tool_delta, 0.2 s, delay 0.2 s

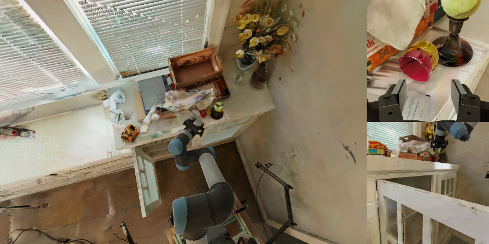R 81 1162 355, 48 59 66, 81 -1 -58, 47. Camera 1649, -1 96 30, 100 1 0

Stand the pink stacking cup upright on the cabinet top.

R487487526477511514478
